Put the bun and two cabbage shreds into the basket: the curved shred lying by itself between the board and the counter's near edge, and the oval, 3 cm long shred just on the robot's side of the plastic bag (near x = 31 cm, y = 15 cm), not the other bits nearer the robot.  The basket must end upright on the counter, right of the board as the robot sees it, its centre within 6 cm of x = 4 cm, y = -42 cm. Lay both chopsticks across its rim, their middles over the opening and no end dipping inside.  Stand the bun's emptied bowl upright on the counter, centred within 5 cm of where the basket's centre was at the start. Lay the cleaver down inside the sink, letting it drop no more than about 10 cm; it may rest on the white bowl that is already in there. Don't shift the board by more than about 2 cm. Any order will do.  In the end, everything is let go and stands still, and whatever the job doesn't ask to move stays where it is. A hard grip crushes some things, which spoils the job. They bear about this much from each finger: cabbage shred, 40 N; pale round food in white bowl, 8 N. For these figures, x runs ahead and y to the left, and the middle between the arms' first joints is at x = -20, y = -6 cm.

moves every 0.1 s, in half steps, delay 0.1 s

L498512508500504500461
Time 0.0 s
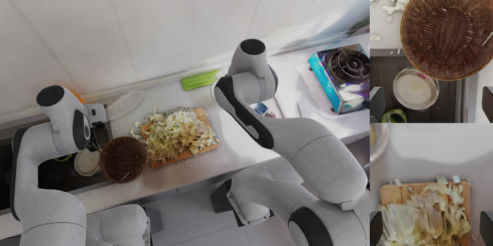C568 R544716363498600501526501404085e580632248 L414714324500600501527501404085e444633209

L498526516500508500461
L496550532500516500461
L495576544498522500477
L493596552496526499492
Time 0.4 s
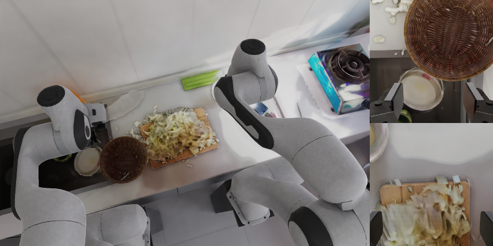C568 R544716363498600501526501404085e580632248 L413718328499600503520503402046e443631213

L490606555494528499500
L490608557494528500500
L488606557494528500500
L488602555494528500500
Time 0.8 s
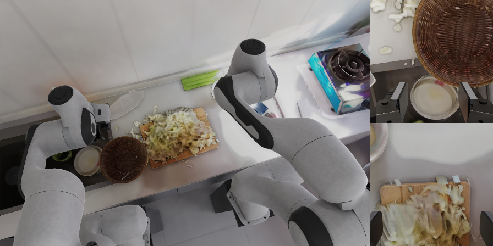C568 R544716363498600501526501404085e580632248 L413732336501600503507503400046e439627225

L486600554496530501500
L484596556495530503500
L483594560495530503500
L484594562495528503500
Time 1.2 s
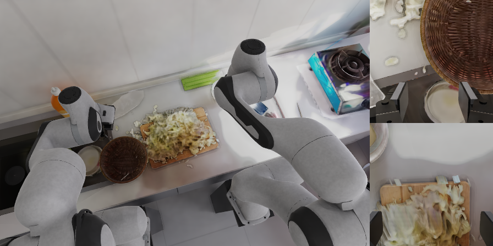C568 R544716363498600501526501404085e580632248 L412743342501600502495502400046e435625238

L484596564495528503500
L484598564495528503500
L484600564495528503500
L484602562496528501500
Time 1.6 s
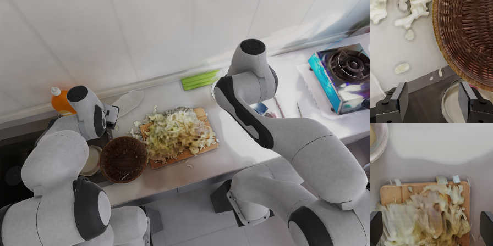C568 R544716363498600501526501404085e580632248 L411757351500600502480502402046e432626257

L485604558496524501500
L486604554496522501500
L490596549496518499500
L492580541498514500500
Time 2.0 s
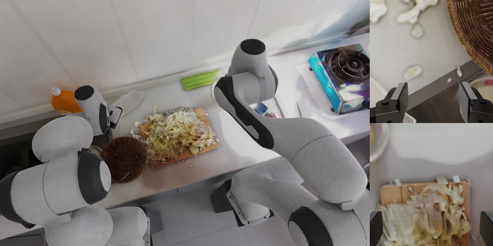C568 R544716363498600501526501404085e580632248 L409770357499600500469500405046e429629271

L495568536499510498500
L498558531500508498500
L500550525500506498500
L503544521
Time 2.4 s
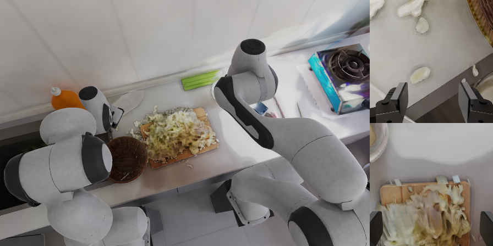C568 R544716363498600501526501404085e580632248 L408777360498600500465499406046e428633280

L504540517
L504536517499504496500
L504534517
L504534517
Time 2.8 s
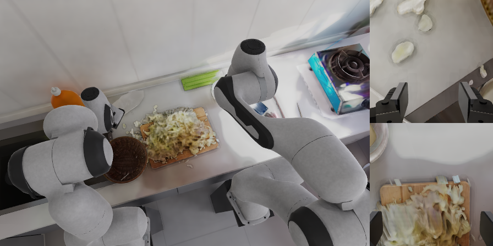C568 R544716363498600501526501404085e580632248 L408780361499600500463499407046e427635283

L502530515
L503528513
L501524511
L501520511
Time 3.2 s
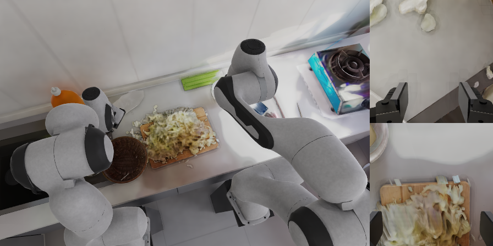C568 R544716363498600501526501404085e580632248 L408782362499600499463499407046e427636285

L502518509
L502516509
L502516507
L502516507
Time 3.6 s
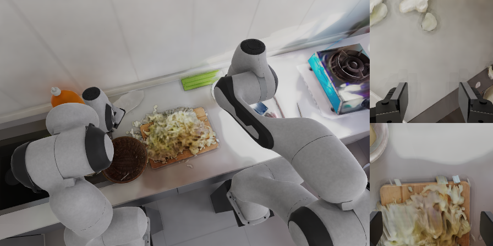C568 R544716363498600501526501404085e580632248 L408782363499600499463499407046e427636286

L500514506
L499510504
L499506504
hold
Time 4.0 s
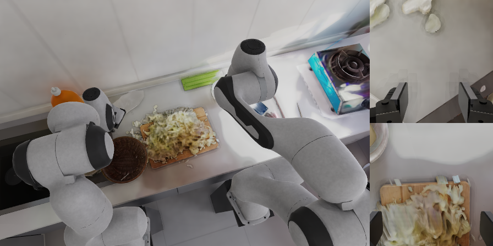C568 R544716363498600501526501404085e580632248 L408784363500600499463500407046e427637287

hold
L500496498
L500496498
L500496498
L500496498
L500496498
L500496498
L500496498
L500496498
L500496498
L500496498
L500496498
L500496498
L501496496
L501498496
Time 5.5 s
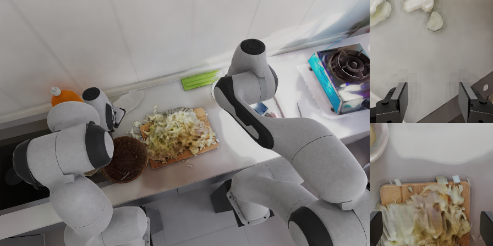C568 R544716363498600501526501404085e580632248 L408784364500600500463500407046e427637288

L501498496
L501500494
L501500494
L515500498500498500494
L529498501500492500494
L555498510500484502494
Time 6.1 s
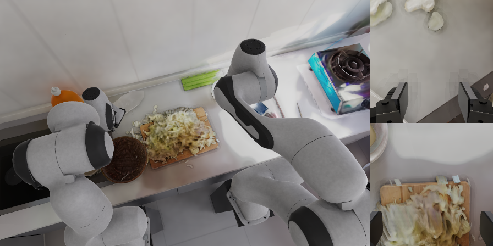C568 R544716363498600501526501404085e580632248 L409784364500600500464500407040e428637288

L574498517500478502500
L580498518500478502500
L572500516500480502500
L548500512500484502500
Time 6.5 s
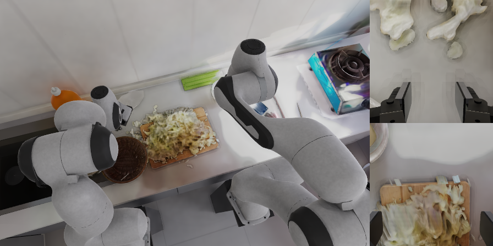C568 R544716363498600501526501404085e580632248 L419784366501600500472500404040e430637288

L534500513500486502500
L526500513500488502500
L523500514500488502500
L525500515500488502500
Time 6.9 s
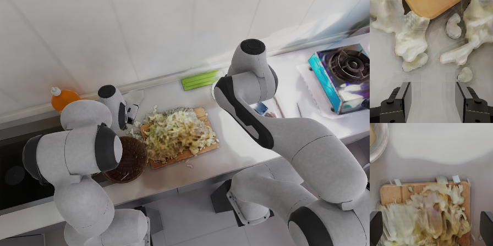C568 R544716363498600501526501404085e580632248 L424784367501600500477500403040e432637288

L525500517500490502500
L525500517500490502500
L517500515500492502500
L517502515500492502500
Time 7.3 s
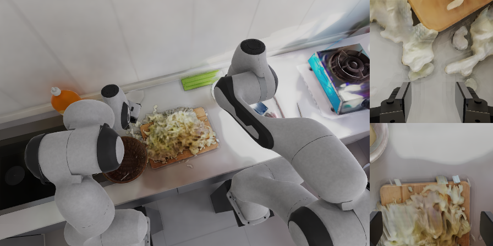C568 R544716363498600501526501404085e580632248 L427783367501600500479501402040e433637288

L515502514498492501500
L513502514498492501500
L509502513498494501500
L507504512
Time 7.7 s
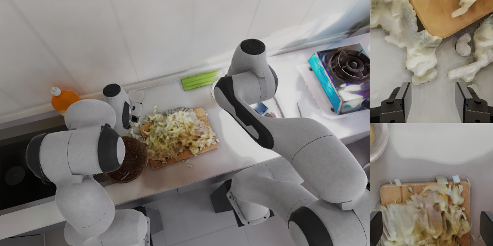C568 R544716363498600501526501404085e580632248 L428783368501600500481500402040e434637288

L506504510
L506504510
L506504510
L504506509
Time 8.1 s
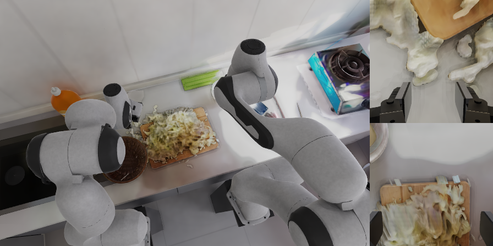C568 R544716363498600501526501404085e580632248 L429783368501600500482500402040e434637288

L502506509
L497508505
L495510505
L493510502
